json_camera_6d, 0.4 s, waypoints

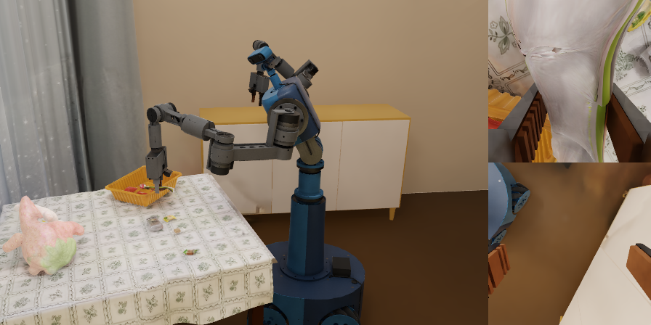R 69 -332 2576, -11 93 34, -48 -35 80, 68. L -330 99 1819, 0 94 34, -11 34 -93, 30. Base. Head 35 43. Camera 818, 0 -94 -34
{"right": {"position": [0.069, -0.332, 2.576], "rotation": [-0.868, 0.077, -0.491, -0.484, -0.354, 0.801], "gripper": 0.068}, "left": {"position": [-0.330, 0.099, 1.819], "rotation": [0.994, 0.039, -0.103, -0.110, 0.340, -0.934], "gripper": 0.030}, "base": [0.000, 0.000, 0.000], "head": [0.616, 0.742]}

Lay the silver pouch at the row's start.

{"right": {"position": [0.069, -0.332, 2.576], "rotation": [-0.868, 0.075, -0.491, -0.483, -0.355, 0.800], "gripper": 0.068}, "left": {"position": [-0.331, 0.092, 1.814], "rotation": [0.995, 0.042, -0.092, -0.101, 0.342, -0.934], "gripper": 0.023}, "base": [0.000, 0.000, 0.000], "head": [0.616, 0.741]}
